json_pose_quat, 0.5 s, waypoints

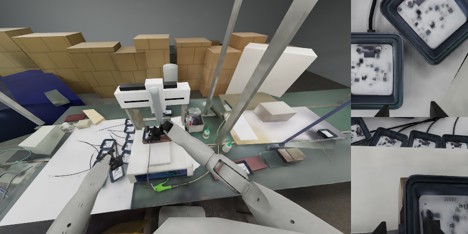R 570 271 294, -1 76 -64, 99 8 8, 33. L 414 505 159, 20 13 -97, 54 -84 1, 33. Base. Camera 157 60 965, 69 1 -73, 0 -100 -1
{"right": {"position": [0.570, 0.271, 0.294], "rotation": [0.282, -0.602, -0.678, -0.313], "gripper": 0.033}, "left": {"position": [0.414, 0.505, 0.159], "rotation": [0.032, -0.952, -0.282, -0.116], "gripper": 0.033}, "base": [0.000, 0.000, 0.000]}

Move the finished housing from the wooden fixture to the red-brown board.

{"right": {"position": [0.574, 0.279, 0.273], "rotation": [0.279, -0.600, -0.680, -0.316]}}
